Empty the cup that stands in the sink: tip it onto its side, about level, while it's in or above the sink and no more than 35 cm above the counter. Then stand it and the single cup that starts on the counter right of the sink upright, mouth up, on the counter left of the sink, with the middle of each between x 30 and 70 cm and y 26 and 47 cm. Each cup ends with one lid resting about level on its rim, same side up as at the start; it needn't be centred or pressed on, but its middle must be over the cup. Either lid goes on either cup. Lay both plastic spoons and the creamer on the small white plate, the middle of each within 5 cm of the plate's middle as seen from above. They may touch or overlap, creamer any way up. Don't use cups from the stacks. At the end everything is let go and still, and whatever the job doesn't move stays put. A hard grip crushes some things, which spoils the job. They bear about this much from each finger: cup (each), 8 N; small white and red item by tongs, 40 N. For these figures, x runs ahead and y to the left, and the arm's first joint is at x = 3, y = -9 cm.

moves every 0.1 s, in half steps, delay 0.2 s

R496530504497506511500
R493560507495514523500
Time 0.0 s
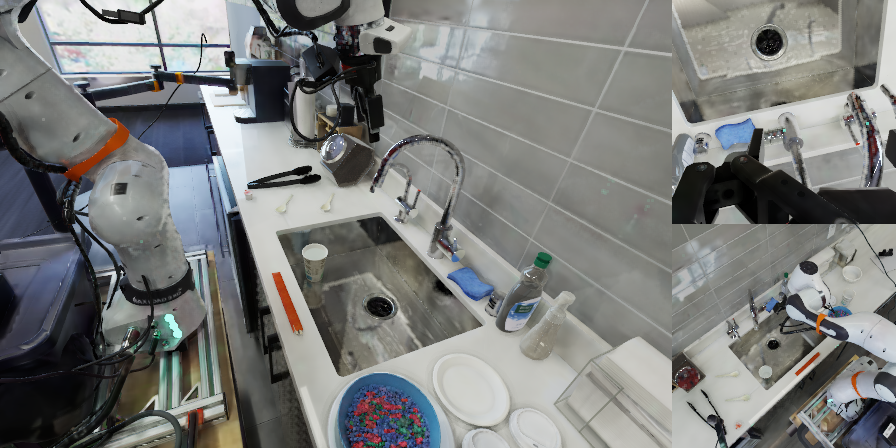C534 R521557427520596520476485596089e396492371

R492566509492514526500
R492580511492518531500
R492584514491520535500
R493570513493518533500
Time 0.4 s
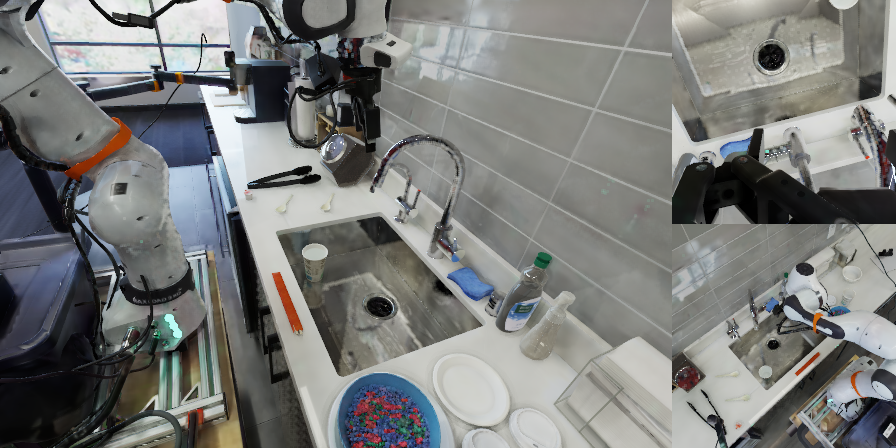C534 R520565427512598516483486598089e400491373

R495570514495520534500
R495572517495522537500
R496562516496520533500
R497568520498522534500
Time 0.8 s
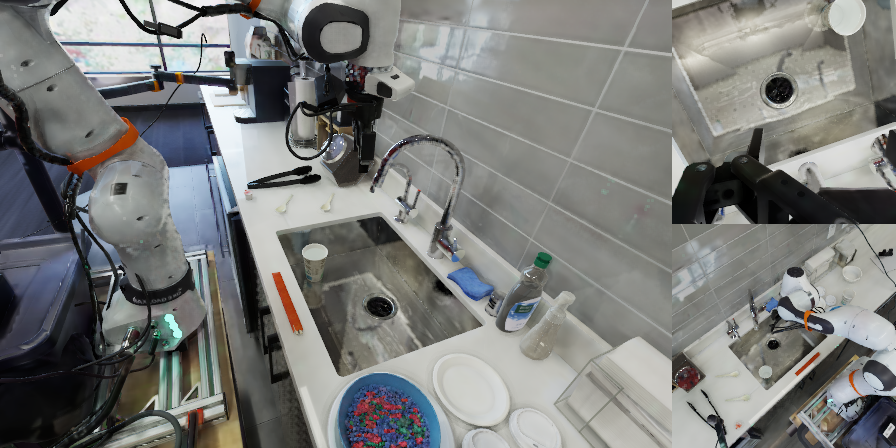C534 R518578428498599512494487599089e409489377

R496574521498522537500
R495564520500520534500
R496570521500522534500
R495574523502524535500
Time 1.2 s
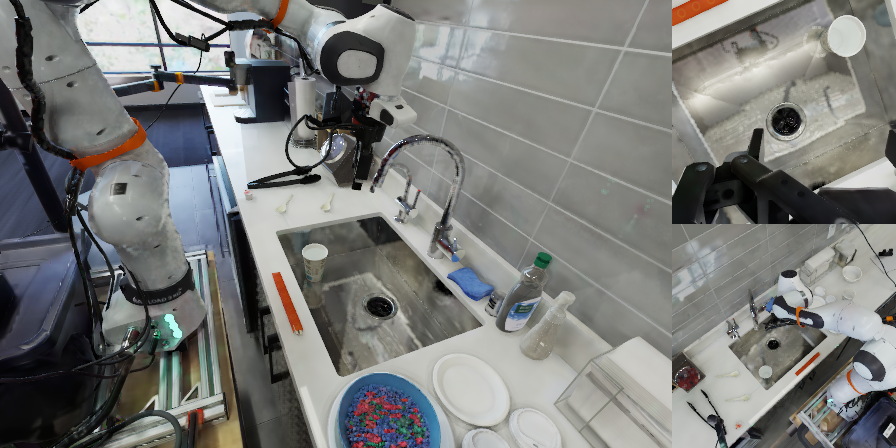C534 R516590430485598512506489599089e419489381

R496566521502522533500
R495570523502524535500
R496574524503526537500
R496568524505524532500
